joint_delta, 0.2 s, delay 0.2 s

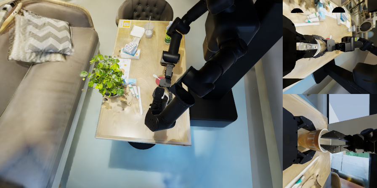R joints -38 -4 84 -79 -35 11 4, 307 344 54, 14 91 -38, 99 -15 0, 81. L joints 58 132 -16 -78 65 -65 -47, 306 325 125, -18 -69 -70, -97 26 0, 24. Camera 403 828 1114, 4 -46 -89, -100 -7 -1

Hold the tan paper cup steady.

R500500501500500500499497 L436506462471523500465501
